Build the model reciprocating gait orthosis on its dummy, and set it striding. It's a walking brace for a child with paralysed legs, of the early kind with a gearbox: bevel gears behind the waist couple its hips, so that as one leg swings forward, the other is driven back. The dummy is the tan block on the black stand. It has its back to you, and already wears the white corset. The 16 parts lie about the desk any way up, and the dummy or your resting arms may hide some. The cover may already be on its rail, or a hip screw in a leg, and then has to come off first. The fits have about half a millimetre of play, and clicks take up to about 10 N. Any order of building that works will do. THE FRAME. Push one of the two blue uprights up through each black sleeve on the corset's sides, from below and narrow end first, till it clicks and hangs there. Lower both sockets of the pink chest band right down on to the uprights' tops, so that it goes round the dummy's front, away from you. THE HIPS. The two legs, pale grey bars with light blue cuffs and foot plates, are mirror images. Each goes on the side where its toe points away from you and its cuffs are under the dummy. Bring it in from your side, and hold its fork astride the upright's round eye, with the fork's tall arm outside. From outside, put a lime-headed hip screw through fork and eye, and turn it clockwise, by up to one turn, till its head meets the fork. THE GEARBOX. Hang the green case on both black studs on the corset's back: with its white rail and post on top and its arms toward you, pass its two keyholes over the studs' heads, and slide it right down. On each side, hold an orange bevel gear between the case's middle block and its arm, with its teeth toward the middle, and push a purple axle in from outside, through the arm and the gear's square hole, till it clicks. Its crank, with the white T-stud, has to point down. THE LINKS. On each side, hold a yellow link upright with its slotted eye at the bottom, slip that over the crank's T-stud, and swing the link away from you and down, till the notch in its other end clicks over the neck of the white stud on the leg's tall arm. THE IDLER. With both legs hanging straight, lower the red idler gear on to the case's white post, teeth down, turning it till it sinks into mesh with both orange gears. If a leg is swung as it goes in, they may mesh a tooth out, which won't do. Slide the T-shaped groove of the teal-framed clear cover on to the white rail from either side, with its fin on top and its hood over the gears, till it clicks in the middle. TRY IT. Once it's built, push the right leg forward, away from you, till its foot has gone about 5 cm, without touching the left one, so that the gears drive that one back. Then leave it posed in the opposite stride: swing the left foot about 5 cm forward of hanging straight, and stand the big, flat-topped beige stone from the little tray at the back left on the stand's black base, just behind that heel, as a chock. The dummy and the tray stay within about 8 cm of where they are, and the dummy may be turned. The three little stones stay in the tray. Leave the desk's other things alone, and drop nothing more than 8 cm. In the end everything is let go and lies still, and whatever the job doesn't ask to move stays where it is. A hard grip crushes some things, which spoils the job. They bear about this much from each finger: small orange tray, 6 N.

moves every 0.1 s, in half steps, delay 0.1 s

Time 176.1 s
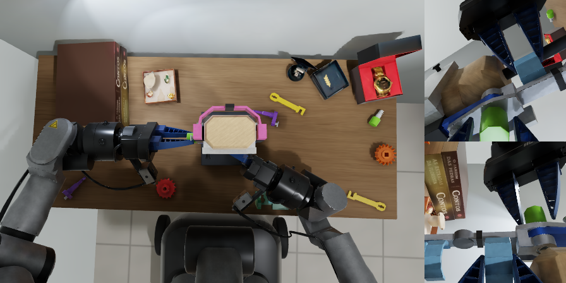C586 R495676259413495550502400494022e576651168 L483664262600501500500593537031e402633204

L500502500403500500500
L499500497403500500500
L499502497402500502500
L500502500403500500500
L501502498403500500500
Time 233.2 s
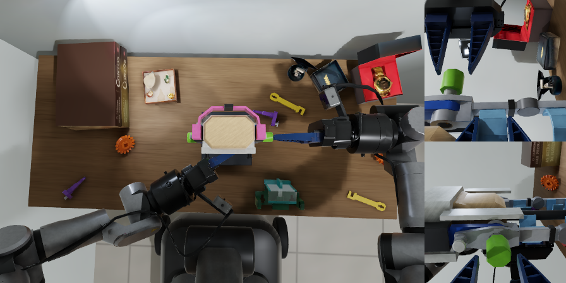C586 R528665262400501499501600502032e589637206 L512676258586501551499600500022e403636201

hold
R496500500
R493500501499498502500
R491500500
R490500501499498502500
R493500501
R491500500
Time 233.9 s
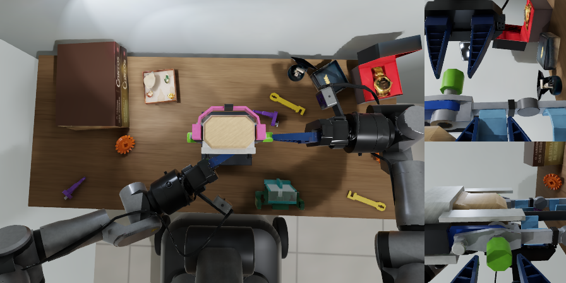C586 R527665262400500498500600501032e588637207 L512676258586501551499600500022e403636201

R491502500500498500500
R489502499499496502500e502492513
R488502500e502490513
R496504500
hold
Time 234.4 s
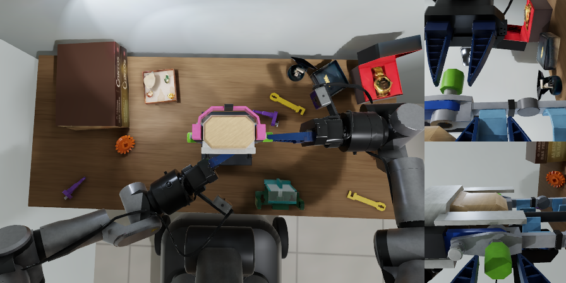C586 R524665261400499496499600500032e587636209 L512676258586501551499600500022e403636201

hold
R501498503502500501477
R501498503502500501477
R500500500500500500488
R500500500500500500489
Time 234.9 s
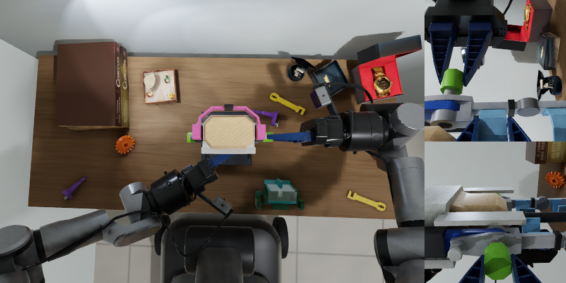C586 R524665262400499496499600501021e587636209 L512676258586501551499600500022e403636201

R500498500500500500489
hold
hold
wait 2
R498500499501504498490
R497500498500508496490
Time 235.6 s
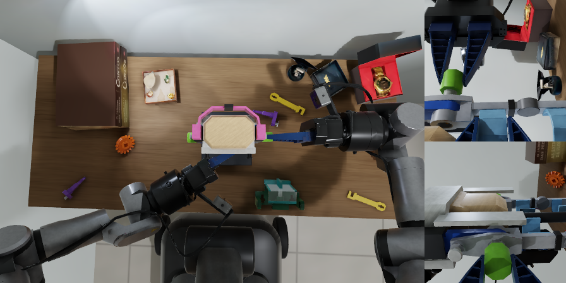C586 R524665262400500497500600501021e588636208 L512676258586501551499600500022e403636201

R498498499470506497490
R500498500441502499490
R500500500436500498490
R500500500435500497490
R498502499434500499490
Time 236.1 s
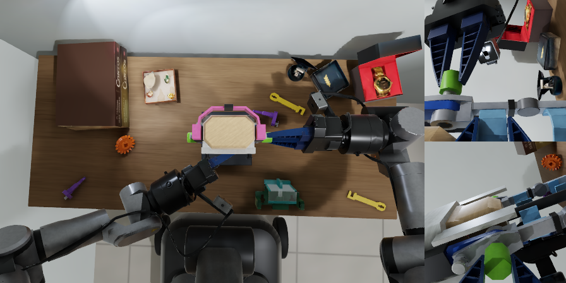C586 R524665262400500499501589455020e590636206 L512676258586501551499600500022e403636201

R497502501434500499490
R497502501434500499490
R498502499435500497490
R498502499435500497490
R498502499435500497490
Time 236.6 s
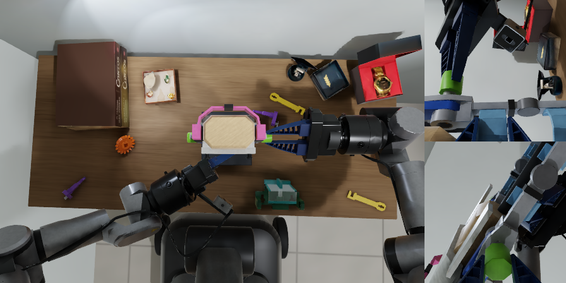C586 R524665262400500499501544410020e591634207 L512676258586501551499600500022e403636201

R497502501434500499490
R497502501434500499490
R497502501435500497490
R498502499435500497490
R498502499435500497490
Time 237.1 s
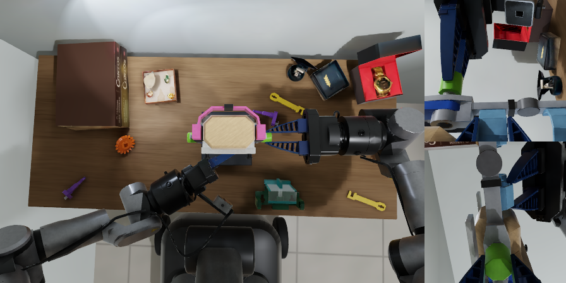C586 R524665262400500499501482402020e593633207 L512676258586501551499600500022e403636201

R498502499434500499490
R498502499434500499490
R498502499434500499490
R498504499435500497490
R500504500435500497490
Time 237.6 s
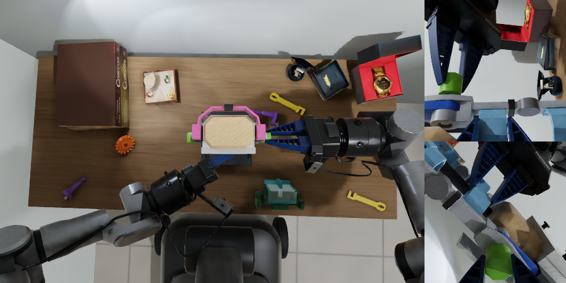C586 R523665262400500500500427432020e595631208 L512676258586501551499600500022e403636201

R501502498434500499490
R501502498432500498490
R501502498448500498490
R501502498464500498490
R501502498469500498490
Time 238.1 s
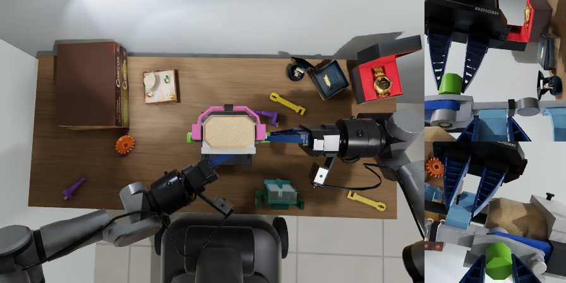C586 R523665262400500500500402478020e596629208 L512676258586501551499600500022e403636201

R501502498469500498490
R501502498466500499490
R501502498466500499490
R501502498469500498490
R501502498469500498490
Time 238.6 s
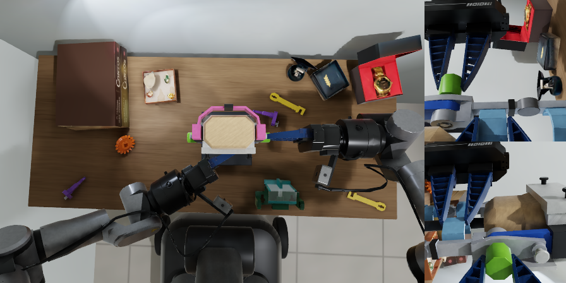C586 R523665262400500500500400508020e597628208 L512676258586501551499600500022e403636201

R501502498482500499490
hold
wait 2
R500500500
R498498499
R498500499469500498490
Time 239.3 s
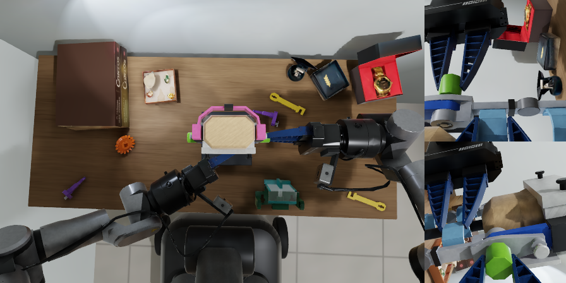C586 R523665262400501500499401516020e598628209 L512676258586501551499600500022e403636201

R497500501439502498490
R497500501434500499490
R498500499434500499490e499502497
R498500499434500499490e498504495
R499500502435502502490
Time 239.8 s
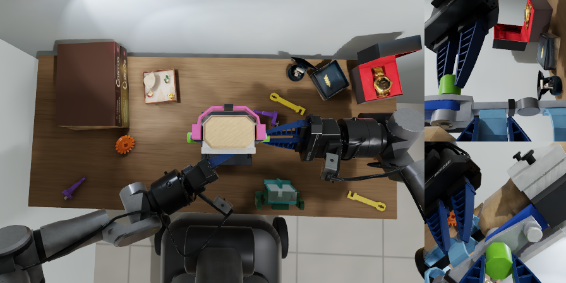C586 R523665262400501500499434575020e599626209 L512676258586501551499600500022e403636201

R497500501433502501490
R497500501434500499490
R497500501450500499490
R499500502468500500490e497508494
R499500502470500499490e496510491
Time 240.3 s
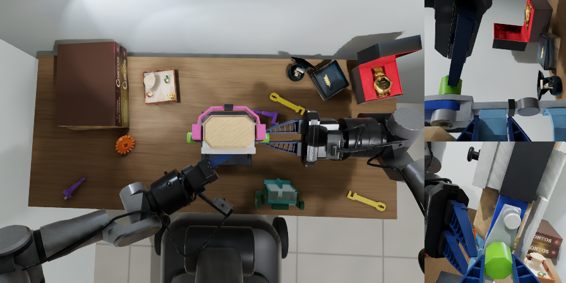C586 R522665262400502499498474596020e599625210 L512676258586501551499600500022e403636201

R499498502472502500490
R497500501472502500490
R499500502470502499490
R499500502470502499490
R499500502472500500490
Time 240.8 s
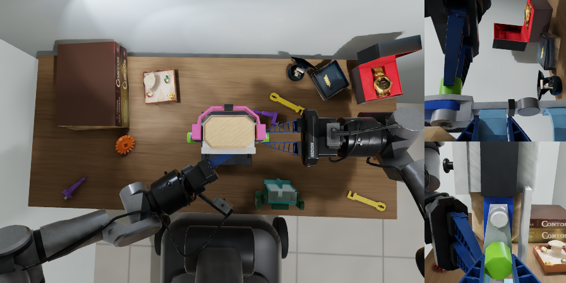C586 R522665262400501499499501600020e599626209 L512676258586501551499600500022e403636201

R499500502484500500490
hold
hold
hold
R499500502500502500514
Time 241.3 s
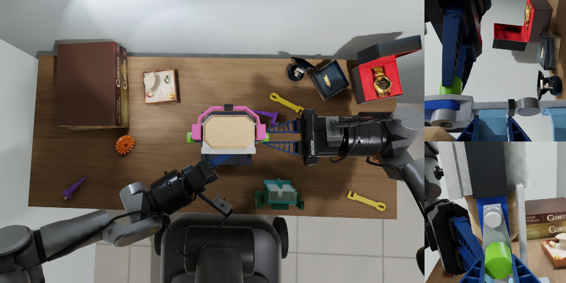C586 R522665262400501499499508600020e599625210 L512676258586501551499600500022e403636201

R499500502500502500512
R498500499500500500508
hold
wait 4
R500500500544500500500
R500500500590500500500
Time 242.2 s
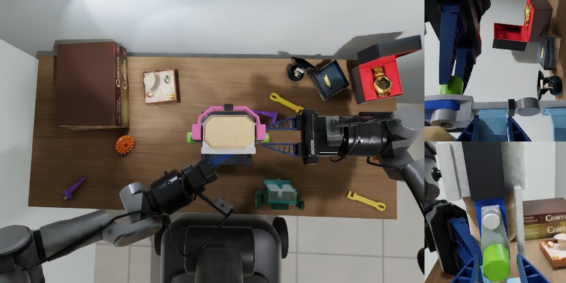C586 R522665262400502500500493600031e599626209 L512676258586501551499600500022e403636201

R499498502600498502500
R500498500597498502500
R501498503597500502500
R499498502598500501500
R499498502600500502500
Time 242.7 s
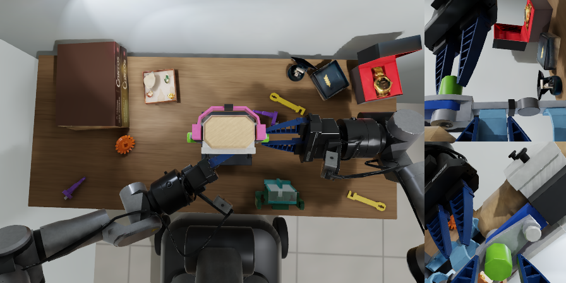C586 R522665262400502500498414551031e597630207 L512676258586501551499600500022e403636201

R500496500599500503500
R501498503554500503500
R501500503509502500500
hold
hold
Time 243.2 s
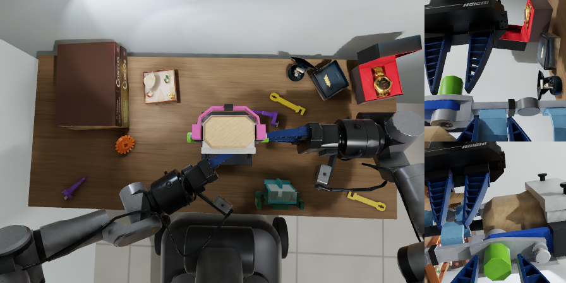C586 R522665262400501500499401511031e595632206 L512676258586501551499600500022e403636201

hold
hold
R502500501503498502500
R501500503504494505500
R496500502
hold
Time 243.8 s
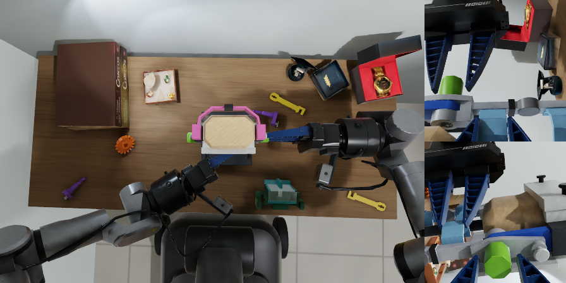C586 R522665262400499498501400509031e594632207 L512676258586501551499600500022e403636201

R498502499500500500477
R498502499500500500477
R499500497502500501488
R499500497502500501489
R499500497500500500489
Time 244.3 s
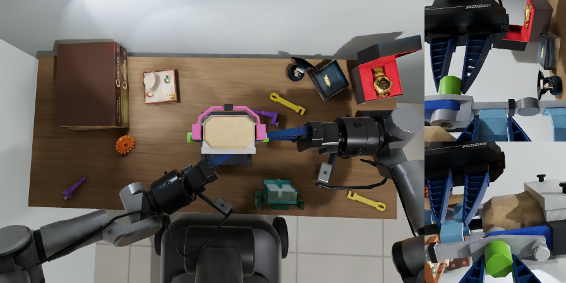C586 R522665262400499498501400508021e594632208 L512676258586501551499600500022e403636201

hold
hold
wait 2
R498500499499502497490
R498498499500504496490
R499498497495502497490
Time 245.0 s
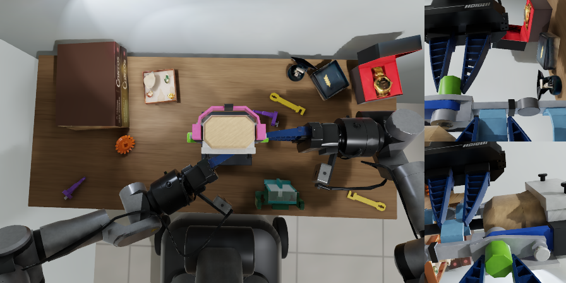C586 R522665262400501500499400509020e595632206 L512676258586501551499600500022e403636201

R499500497489500499490
R498500499479500500490
R498500499472500500490
R498502499470500499490
R498500499470500499490
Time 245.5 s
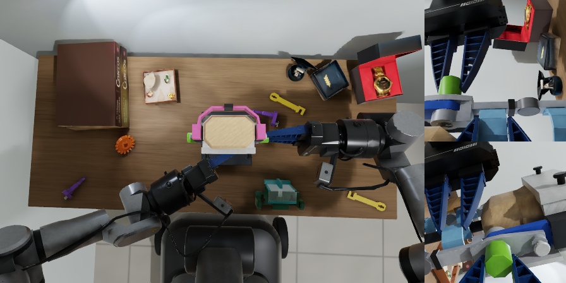C586 R522665262400501500500404529020e596631206 L512676257586501551499600500022e403636201

R498500499471500498490
R498500499471500498490
R498500499470500499490
R498500499470500499490
R498500499484500500490
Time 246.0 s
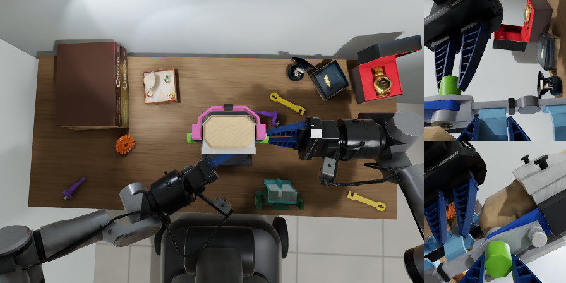C586 R522665262400502500499416554021e597630206 L512676257586501551499600500022e403636201

hold
hold
hold
R498500499500500500514
R500500500500500500512
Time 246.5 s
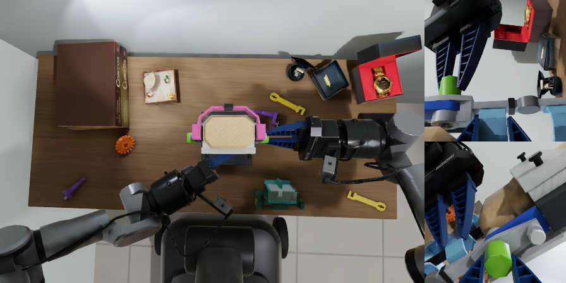C586 R522665262400501500499416555024e597630206 L512676257586501551499600500022e403636201

R499500502500500500508
R500500504
hold
hold
R515500502 L500500500501500498514
R527500501 L500500500501500498505
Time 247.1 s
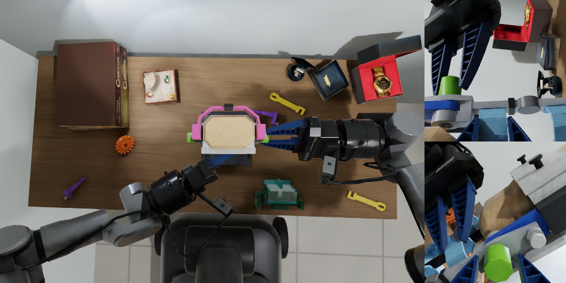C586 R522665262400501500499416555032e597630206 L512676258586500551499600500024e403636201

R531500502
R530498503
R530498503
R520498505
R509498505 L491500495
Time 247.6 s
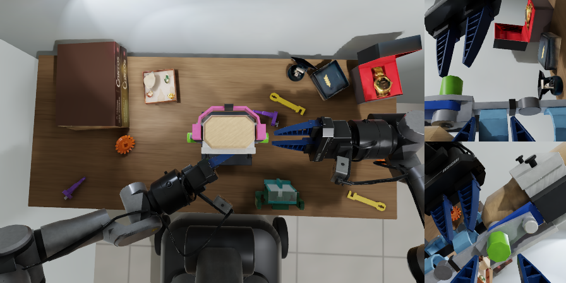C586 R529665262400501500499417555032e598629207 L512676258586500551500600501027e403636201

L483500490
L479502488
L483502490
L484502491
L486500492
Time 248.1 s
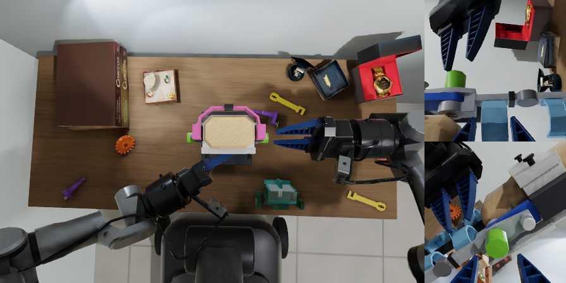C586 R529665262400501500499416555032e598629207 L508675255586500551500600501027e401634200

L486502492
L486502492
L488502493
L490500494
L490500494
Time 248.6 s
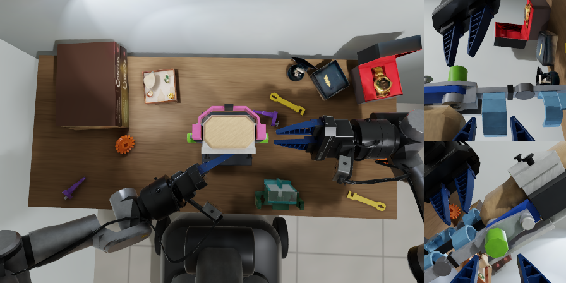C586 R529665262400501500499416555032e598629207 L505675254586500551500600501027e399633199

L490502494
L490502494
L490500494
L490500494
L490502494
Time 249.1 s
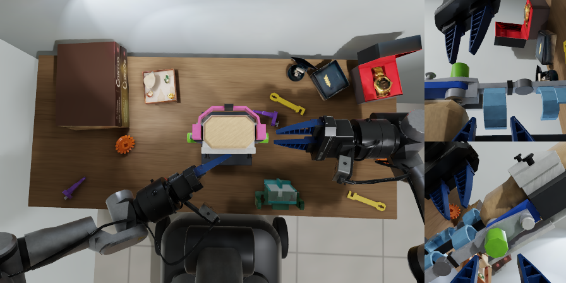C586 R529665262400501500499416555032e598629207 L503675253586500551500600501027e398632198

L490502494
L490502494
L491500495
L493500496
L497500498
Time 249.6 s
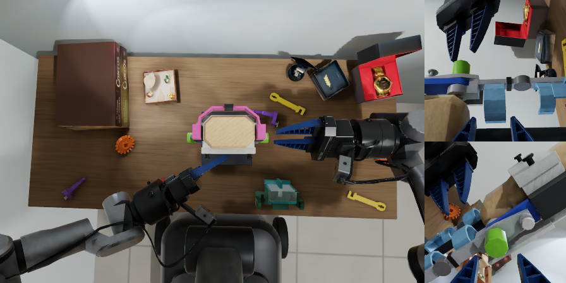C586 R529665262400501500499416555032e599628206 L501675251586500551500600501027e397631197

hold
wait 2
R513512494490504497500e512496486
R548542477466516487500e542484455
R587576444438528479500e571466419
R610596408418534474500e583444398
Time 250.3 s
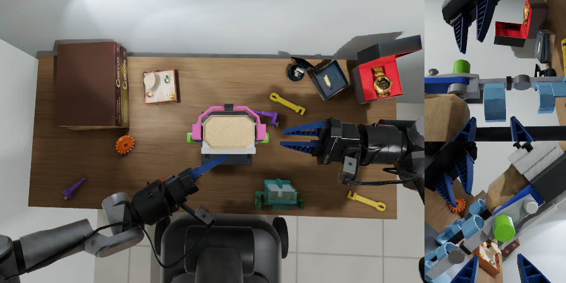C586 R539672259401510511501431573032e605624199 L501675251586500551500600501027e397631197

R607596384412536473500e576426398
R588576382422532479500e558424418
R555546412448522487500e533446450
R520520456478508494500e513476477
R501504487
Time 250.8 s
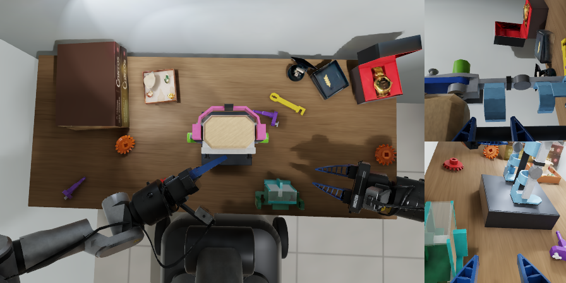C586 R558687238409535521514478596032e618611183 L501676251586500551500600501027e397631197

R498502496
R498502496
R498502496
hold
R499524477494496494500e500502500
R506574428484490484500e499504502
R516604387477482476500e498506503
R520586401480484479500e498504503
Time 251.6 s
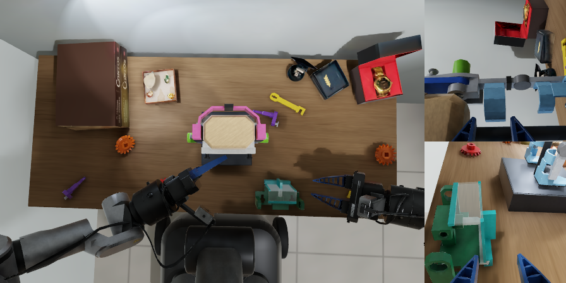C586 R559700224412545511505487599032e618611182 L501676251586500551500600501027e396631197

R510536458492494491500e499502502
R502508492
hold
hold
hold
